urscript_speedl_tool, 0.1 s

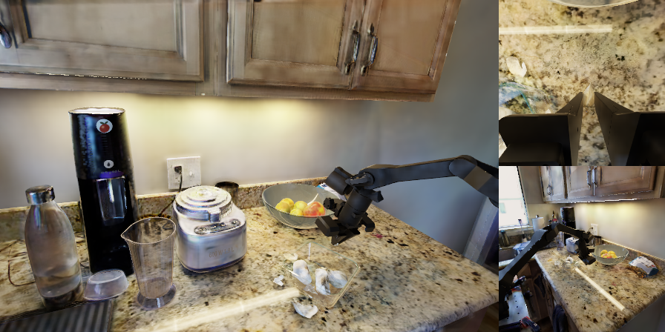R 290 447 655, -20 96 18, 91 12 40, 11. Camera 502, 2 31 95, 100 -5 0

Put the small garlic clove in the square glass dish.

speedl(in_tool([0.019, -0.007, -0.058, -0.02, 0.09, -0.25]), a=5)
rq_move(239)
